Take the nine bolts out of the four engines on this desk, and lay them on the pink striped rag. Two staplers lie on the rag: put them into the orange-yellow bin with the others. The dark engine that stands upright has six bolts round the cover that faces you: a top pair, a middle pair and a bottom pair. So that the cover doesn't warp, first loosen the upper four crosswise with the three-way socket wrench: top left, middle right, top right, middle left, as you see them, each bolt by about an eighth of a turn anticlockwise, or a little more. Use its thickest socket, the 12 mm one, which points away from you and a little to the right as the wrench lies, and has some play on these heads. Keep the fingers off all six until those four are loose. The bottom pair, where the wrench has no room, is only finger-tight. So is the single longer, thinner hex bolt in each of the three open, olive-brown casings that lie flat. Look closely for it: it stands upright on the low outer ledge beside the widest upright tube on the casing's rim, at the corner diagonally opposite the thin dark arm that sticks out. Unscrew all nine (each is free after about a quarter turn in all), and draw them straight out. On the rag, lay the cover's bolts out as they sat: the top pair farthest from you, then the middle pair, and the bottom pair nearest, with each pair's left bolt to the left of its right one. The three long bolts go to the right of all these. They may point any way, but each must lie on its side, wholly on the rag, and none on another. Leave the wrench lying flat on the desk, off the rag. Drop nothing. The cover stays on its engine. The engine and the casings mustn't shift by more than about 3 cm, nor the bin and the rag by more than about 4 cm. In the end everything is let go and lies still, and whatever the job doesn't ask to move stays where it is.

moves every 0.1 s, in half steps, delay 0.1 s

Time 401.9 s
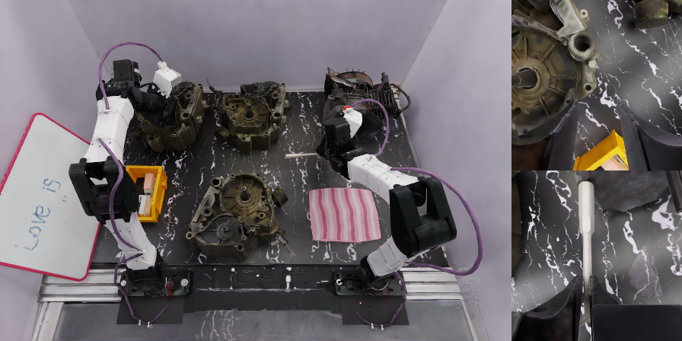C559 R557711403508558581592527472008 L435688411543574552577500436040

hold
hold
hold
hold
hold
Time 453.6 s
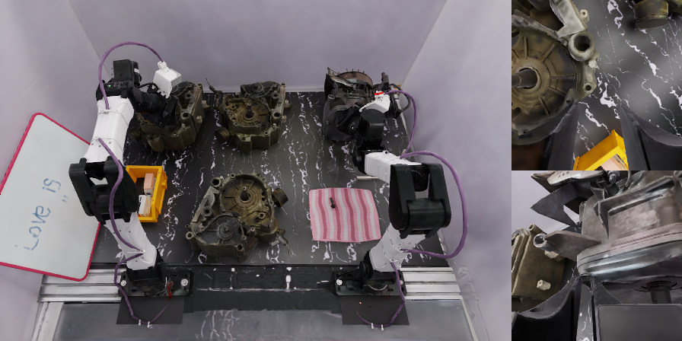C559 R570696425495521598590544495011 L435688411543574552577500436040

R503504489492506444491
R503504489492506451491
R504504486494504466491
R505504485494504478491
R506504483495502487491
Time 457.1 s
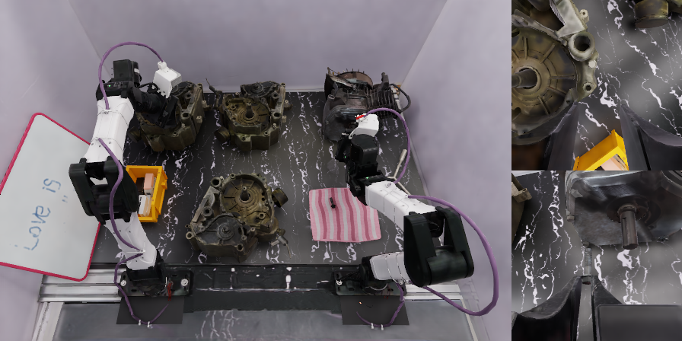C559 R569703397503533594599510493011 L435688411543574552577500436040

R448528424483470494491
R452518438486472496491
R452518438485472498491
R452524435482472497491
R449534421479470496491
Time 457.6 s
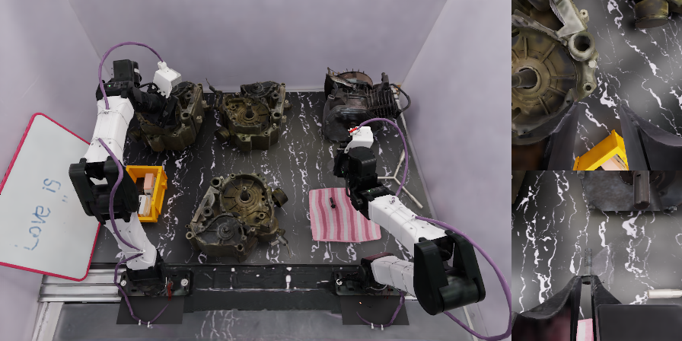C559 R565707385497542591600505501011 L435688411543574552577500436040

R451528434482472497491
R455528431480472498491
R456532429479472496491
R451538417476470495491
R457530430480474498491
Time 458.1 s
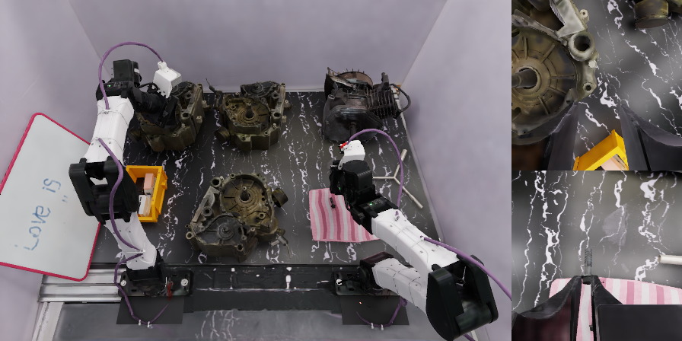C559 R560713370488552585599501513011 L435688411543574552577500436040

R461536435480476498491
R467542440480480498491
R468546442481482500491
R472530461487486501491
R480526482493494504491
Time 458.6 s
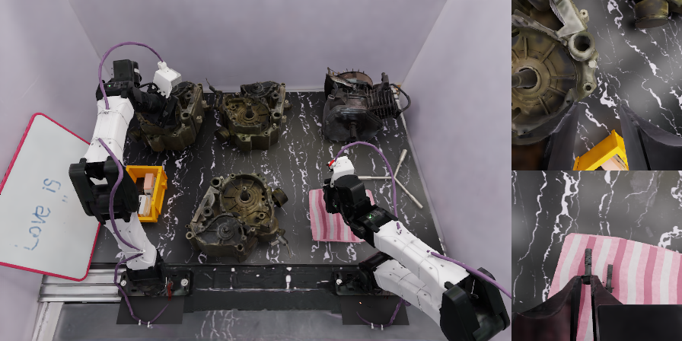C559 R556721359482562576597498525011 L435688411543574552577500436040

R483524494497496506491
R483528499498498508491
R478518506502496511491
R475506513504496511491
R471498515507496512491
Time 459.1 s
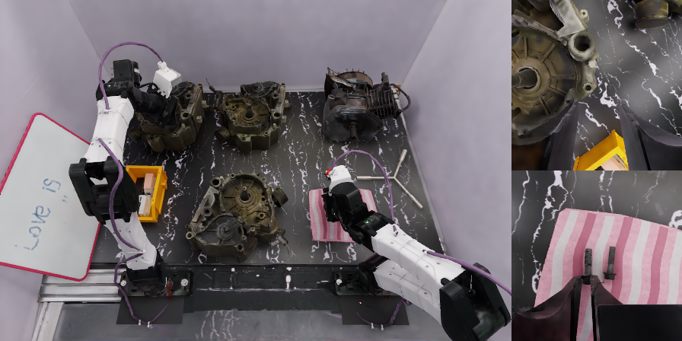C559 R557728356484565574597496525011 L435688411543574552577500436040

R471498515507496512491
R473496514505496513491
R475498513505496513491
R475498513505496513491
R474500511504496511491
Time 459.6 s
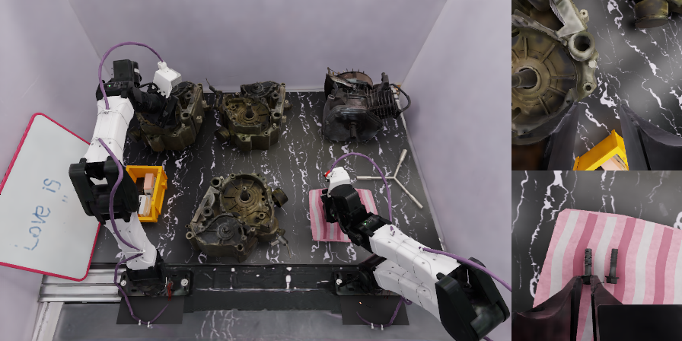C559 R557729357483564575597496525011 L435688411543574552577500436040

R476500510502496511491
R478498506501496509491
R479498503499496510491
R479498501499496510491
R479498501499496510491
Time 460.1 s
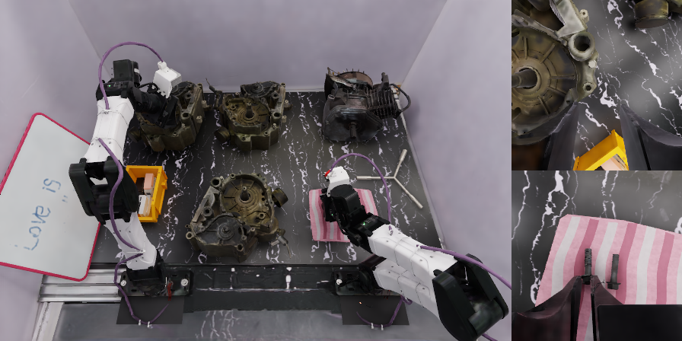C559 R556729358483562576597497524010 L435688411543574552577500436040

R479498501498496508491
R482498501500494507491
R486498499499494505491
R490498499498496504491
R495498499
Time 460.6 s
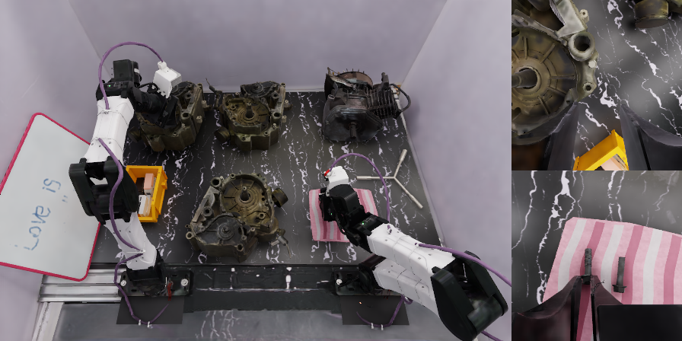C559 R554730358480562576597500525010 L435688411543574552577500436040

hold
hold
hold
R500498500500500500515
R500498500500500500515
R500498500500500500514
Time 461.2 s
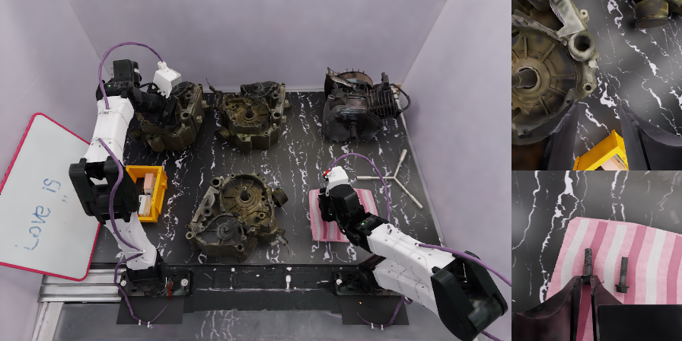C559 R553730357479563575596501526023 L435688411543574552577500436040

R502496503
R503494505
R503494505
R501494506
R503494505
R501494506
R501482506
R501470506
R512442516504502500500
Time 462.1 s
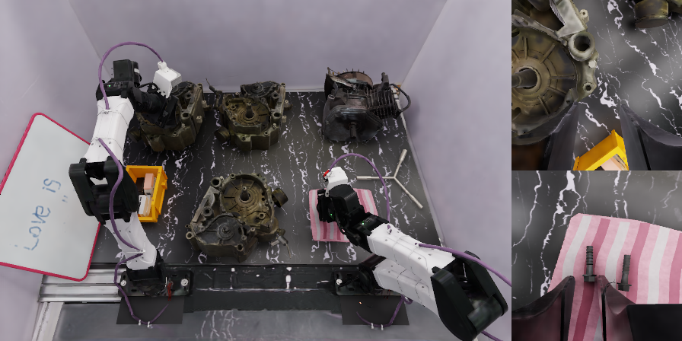C559 R554729357479563575597501526024 L435688411543574552577500436040

R525422527507504500500
R547438540511506498500
R562466547510506497500
R566496549508504493500
R540502537506498494500
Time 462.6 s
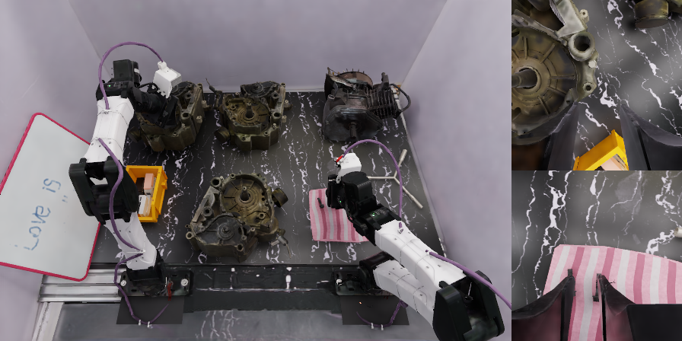C559 R564719365487558580599500516024 L435688411543574552577500436040

R534492545512494497500
R534484554518494499500
R551480567522498501500
R537482555519498500500
R533476560522496498500
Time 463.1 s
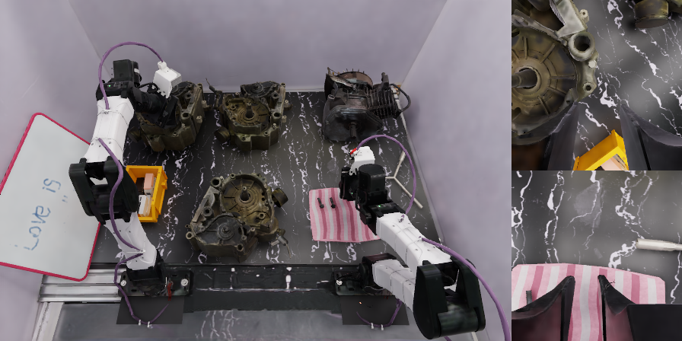C559 R575720373494556583600498509024 L435688411543574552577500436040

R534470566525496499500
R549470575527498498500
R541470562524498497500
R537460566527496498500
R539456570528496497500
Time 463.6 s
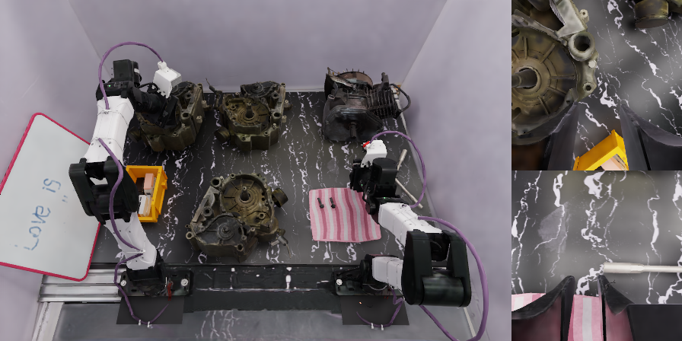C559 R583720382497550586600497505024 L435688411543574552577500436040

R552460581528500497500
R544466562524500497500
R541466562526498496500
R546462566527498495500
R559462577529502494500
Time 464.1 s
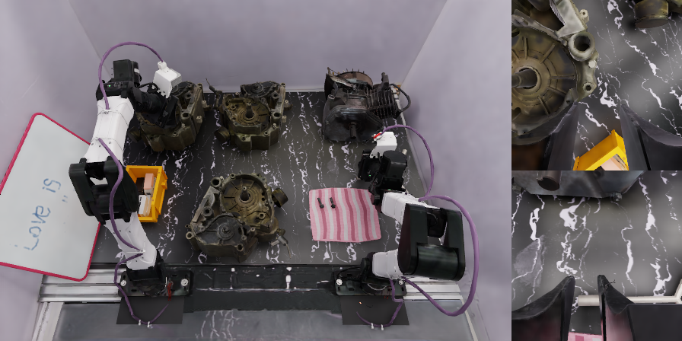C559 R592718392501542591600497500024 L435688411543574552577500436040

R547466560523500496500
R545464560525500495500
R546460561526500494500
R553466566525502495500
R547472556520500495500
